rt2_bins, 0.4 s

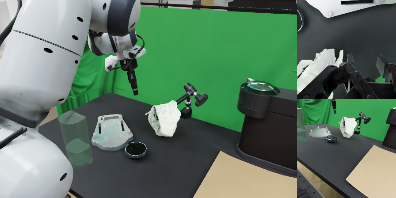R 626 278 207, 13 -14 -98, 69 72 -1, 40. Camera -87 -360 635, 71 55 -44, 62 -79 0

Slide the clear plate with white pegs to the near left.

0 112 174 67 142 142 137 134
